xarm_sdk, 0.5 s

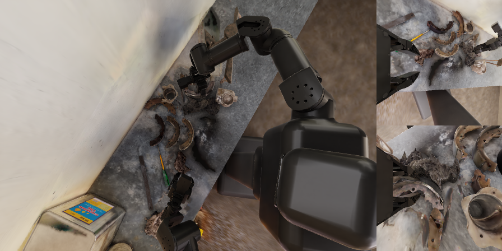R 301 -414 28, -13 24 -96, 46 -84 -27, 39. L 336 76 175, -15 -45 -88, -95 31 0, 51. Camera 330 -41 1087, 2 -16 -99, -99 -12 0
right.set_servo_cartesian([300.8, -413.7, 28.0, -164.2, 0.1, 28.8])
right.set_gripper_position(355)
left.set_servo_cartesian([336.1, 76.2, 174.6, -179.9, -28.4, -108.2])
left.set_gripper_position(457)

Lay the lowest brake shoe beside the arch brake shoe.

right.set_servo_cartesian([301.0, -413.7, 28.2, -163.9, 0.1, 28.6])
right.set_gripper_position(0)
left.set_servo_cartesian([336.1, 76.2, 174.5, -179.9, -28.4, -108.2])
left.set_gripper_position(470)
